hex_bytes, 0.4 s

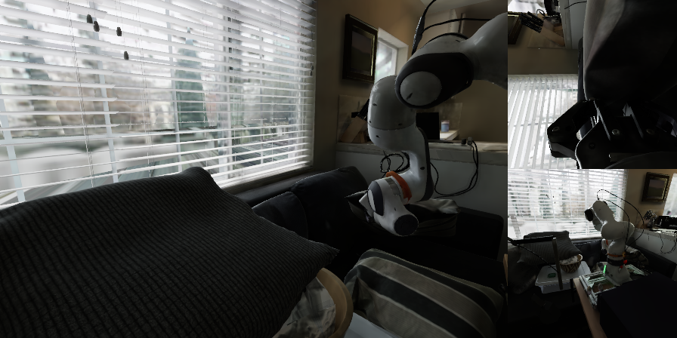R 468 363 1008, 9 14 99, -1 99 -14, 30. Camera 376, 0 20 98, 100 2 0

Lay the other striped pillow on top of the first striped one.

6DB7F45E88357AA7F5FF9
